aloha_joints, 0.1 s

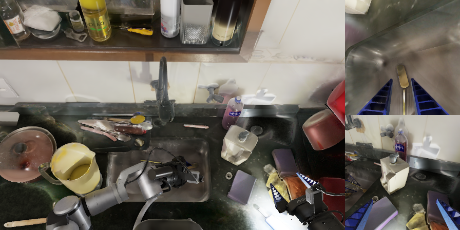R joints 66 -69 -47 -120 7 -27 -7, 338 -420 191, 89 36 -28, 38 -93 0, 103. L joints -56 26 -56 -88 43 47 126, 449 -118 -29, 36 -62 -70, -85 8 -51, 33. Camera 36 -18 1160, 49 -2 -87, 0 -100 2
[-0.973, 0.447, -0.970, -1.533, 0.753, 0.828, 2.206, 0.32, 1.144, -1.203, -0.822, -2.098, 0.128, -0.479, -0.128, 1.00]

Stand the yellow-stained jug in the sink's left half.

[-0.937, 0.579, -0.936, -1.780, 0.743, 0.884, 2.173, 0.40, 1.144, -1.203, -0.822, -2.098, 0.128, -0.479, -0.128, 1.00]
